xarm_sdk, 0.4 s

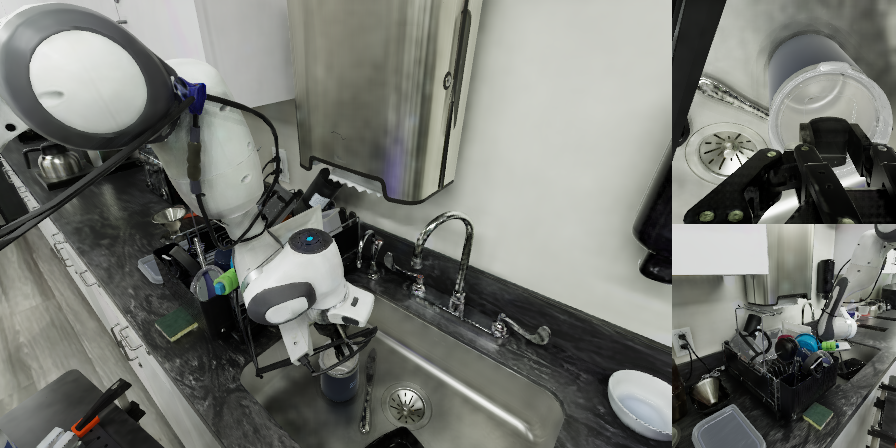R 519 -187 -20, 20 -3 -98, 58 81 9, 30. Camera 77 -467 618, 73 47 -50, 53 -85 -3
arm.set_servo_cartesian([519.3, -186.6, -19.8, 174.6, 10.5, 143.4])
arm.set_gripper_position(293)

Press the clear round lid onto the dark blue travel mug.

arm.set_servo_cartesian([519.3, -186.6, -23.2, 176.4, 7.0, 143.7])
arm.set_gripper_position(4)
